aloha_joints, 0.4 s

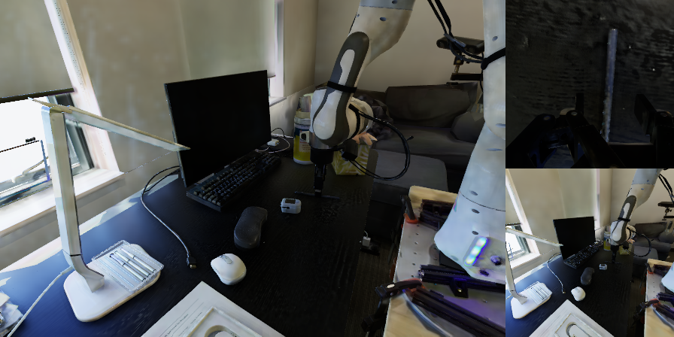R joints -15 17 -2 -151 3 169 -32, 395 -131 25, -1 -1 -100, -22 98 -1, 53. Camera 165 633 482, 50 -76 -43, -85 -53 -4
[-0.261, 0.305, -0.043, -2.644, 0.046, 2.955, -0.550, 0.60]

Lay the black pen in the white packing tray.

[-0.276, 0.346, -0.018, -2.619, 0.091, 2.975, -0.585, 0.60]
